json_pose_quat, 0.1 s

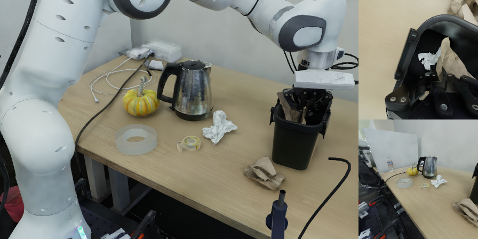R 565 -389 130, 0 1 -100, -43 90 0, 11. Camera -353 -562 695, 71 45 -55, 53 -85 -1
{"arm": {"position": [0.565, -0.389, 0.130], "rotation": [0.001, -0.219, 0.976, 0.003], "gripper": 0.011}}

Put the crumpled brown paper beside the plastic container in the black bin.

{"arm": {"position": [0.566, -0.388, 0.123], "rotation": [0.001, -0.218, 0.976, 0.001], "gripper": 0.000}}
